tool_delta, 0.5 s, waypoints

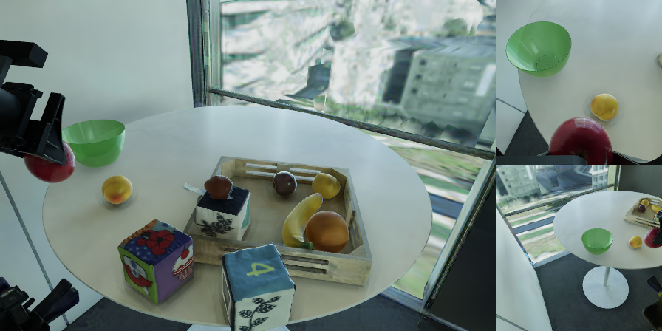R -346 258 455, 17 70 70, 97 1 -24, 67. Camera 402, 1 50 87, 100 -3 0

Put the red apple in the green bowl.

R646424617511500488485
